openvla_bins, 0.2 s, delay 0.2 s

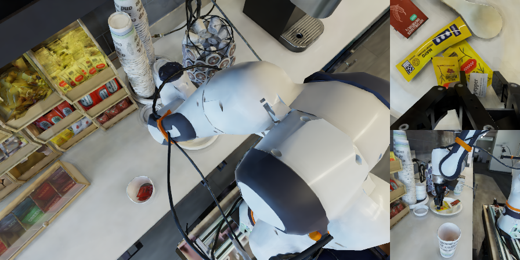R -62 -31 905, 0 35 94, -76 61 -23, 38. Camera 882, 0 -31 -95

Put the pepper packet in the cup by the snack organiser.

128 128 128 128 128 128 112
